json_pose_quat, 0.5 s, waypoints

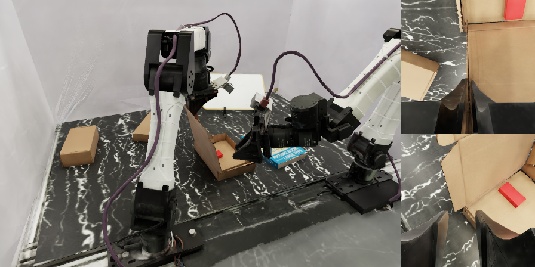R 125 44 135, 62 75 -24, 78 -62 10, 35. L 355 91 145, 0 -12 -99, -100 3 0, 1. Camera -352 336 506, 80 -31 -51, -36 -93 0
{"right": {"position": [0.125, 0.044, 0.135], "rotation": [0.235, -0.695, -0.370, -0.570], "gripper": 0.035}, "left": {"position": [0.355, 0.091, 0.145], "rotation": [0.042, 0.696, -0.716, 0.044], "gripper": 0.001}}

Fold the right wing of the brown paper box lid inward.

{"right": {"position": [0.125, 0.044, 0.136], "rotation": [0.237, -0.695, -0.366, -0.572], "gripper": 0.036}, "left": {"position": [0.356, 0.094, 0.142], "rotation": [0.037, 0.699, -0.713, 0.033], "gripper": 0.000}}
